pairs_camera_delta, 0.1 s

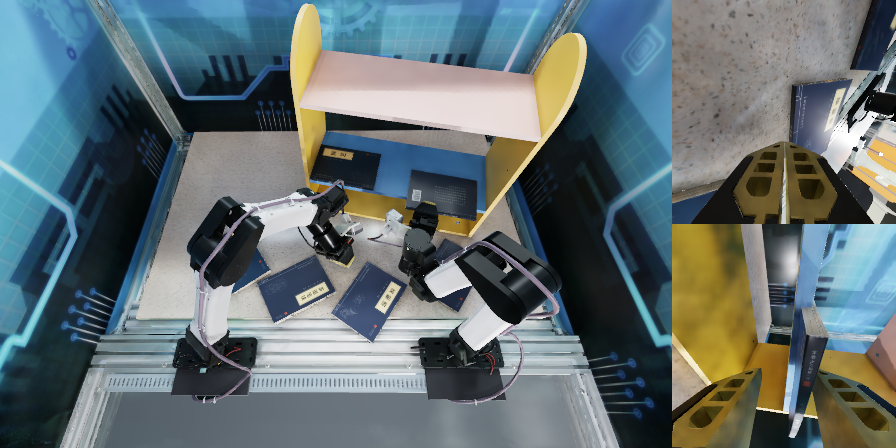R 248 -35 850, 37 -75 54, -4 -59 -80, 45. L 30 111 870, 49 71 50, 65 8 -75, 0. Camera 849, -1 -50 -86

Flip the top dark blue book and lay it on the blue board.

R: position x=+0 y=-8 z=-12 rotation rx=+3.4 ry=-1.0 rz=+1.3 grip=+1 | L: position x=+0 y=+0 z=+0 rotation rx=+0.1 ry=-0.1 rz=+0.0
